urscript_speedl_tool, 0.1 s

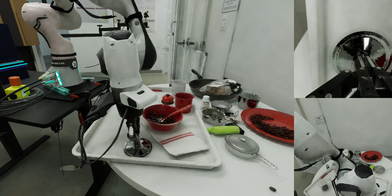R -33 336 387, 12 99 0, 2 0 100, 3. Camera 362, 0 41 91, 100 0 0

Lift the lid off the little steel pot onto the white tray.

speedl(in_tool([0.000, 0.000, 0.000, 0.00, 0.00, 0.00]), a=5)
rq_move(162)
